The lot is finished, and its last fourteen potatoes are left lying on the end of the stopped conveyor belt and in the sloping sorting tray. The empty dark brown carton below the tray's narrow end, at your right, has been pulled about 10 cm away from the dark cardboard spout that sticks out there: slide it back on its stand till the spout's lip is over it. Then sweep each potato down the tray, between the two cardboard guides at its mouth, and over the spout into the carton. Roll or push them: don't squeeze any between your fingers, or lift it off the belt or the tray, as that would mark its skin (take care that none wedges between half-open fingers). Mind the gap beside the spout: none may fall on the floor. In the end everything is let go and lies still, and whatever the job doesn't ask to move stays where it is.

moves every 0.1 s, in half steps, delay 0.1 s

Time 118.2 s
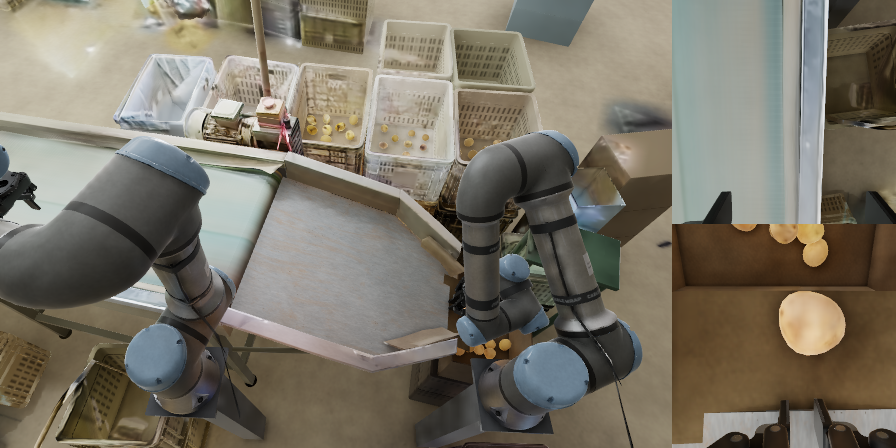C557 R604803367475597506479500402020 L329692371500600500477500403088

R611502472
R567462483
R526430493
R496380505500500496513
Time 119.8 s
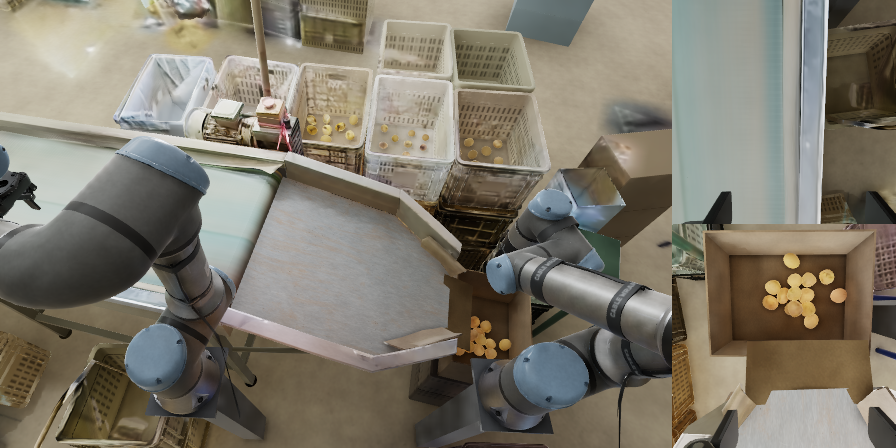C557 R619746371500600500478500403088 L329692371500600500477500403088

R500492500
R500496500
hold
hold
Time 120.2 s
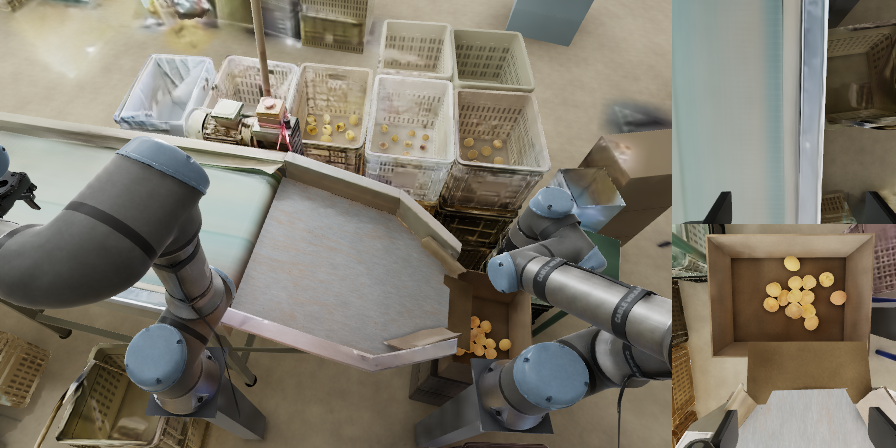C557 R619745371500600500478500403088 L329692371500600500477500403088

hold
hold
hold
hold
hold
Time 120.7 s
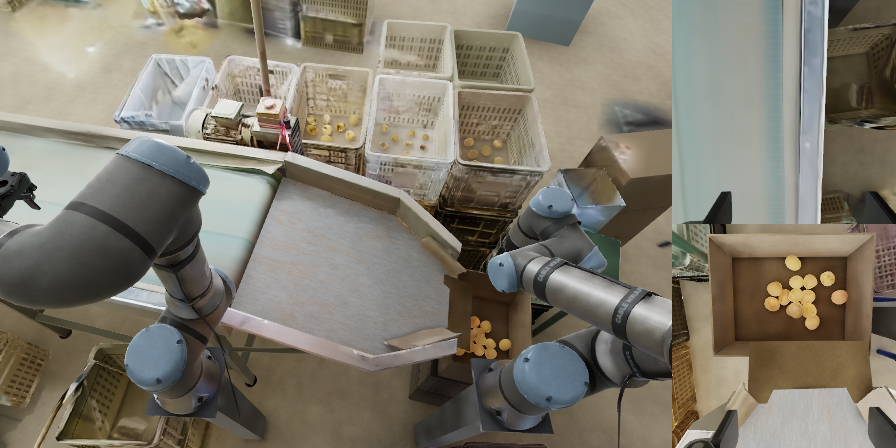C557 R619745371500600500478500403088 L329692371500600500477500403088

hold
hold
hold
hold
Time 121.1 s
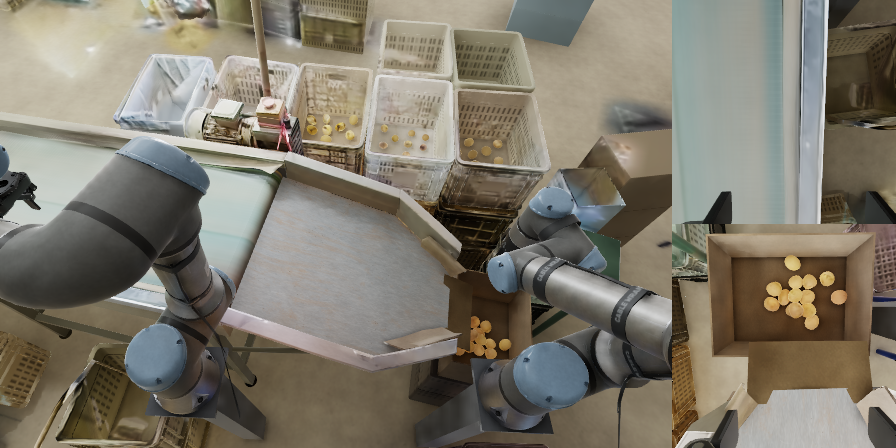C557 R619745371500600500478500403088 L329692371500600500477500403088

hold
hold
hold
hold
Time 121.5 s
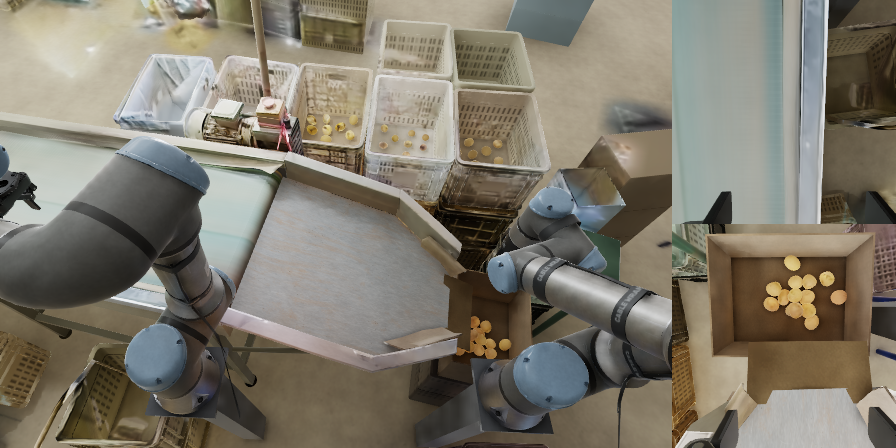C557 R619745371500600500478500403088 L329692371500600500477500403088

done
